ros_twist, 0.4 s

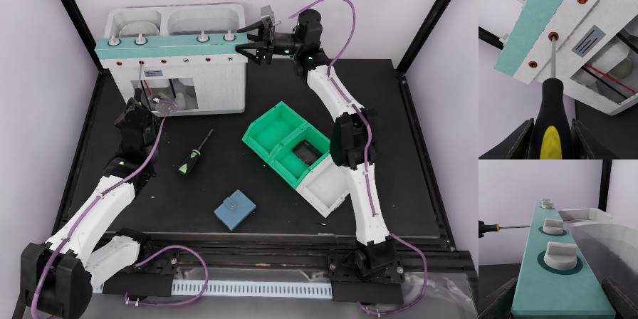R 540 51 311, 4 100 3, 100 -4 -1, 57. L 340 314 273, 91 36 -21, 3 -56 -82, 26. Camera -176 22 955, 47 3 -88, 4 -100 -1

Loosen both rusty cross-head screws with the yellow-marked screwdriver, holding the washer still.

right_twist: {linear: {x: 0.000, y: 0.000, z: 0.000}, angular: {x: 0.00, y: 0.00, z: 0.00}}
right_gripper: {position: 0.051}
left_twist: {linear: {x: 0.003, y: 0.003, z: -0.003}, angular: {x: -0.01, y: 0.00, z: -0.02}}
left_gripper: {position: 0.024}
